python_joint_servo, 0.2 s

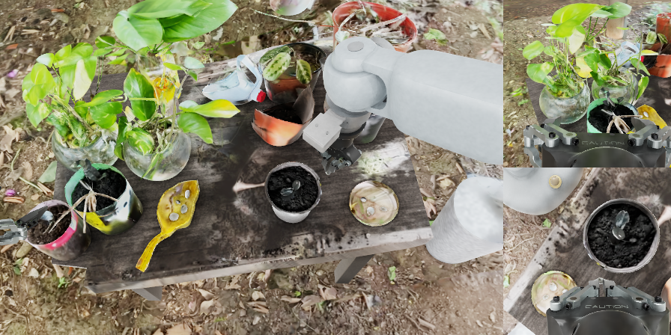R joints -131 -63 90 83 21 -3 -71, 518 -111 142, 0 0 -100, 71 70 0, 7. L joints 131 -27 -103 -113 -65 34 30, 421 448 246, 74 -30 -60, -38 -93 0, 101. Camera 144 27 882, 46 3 -89, 0 -100 -3
right.servo_j([-2.278, -1.094, 1.562, 1.452, 0.364, -0.054, -1.240])
right.gripper.move(0.007)
left.servo_j([2.282, -0.469, -1.801, -1.975, -1.135, 0.599, 0.521])
left.gripper.move(0.101)

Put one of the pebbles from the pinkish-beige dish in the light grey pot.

right.servo_j([-2.295, -1.145, 1.569, 1.423, 0.375, -0.081, -1.231])
right.gripper.move(0.000)
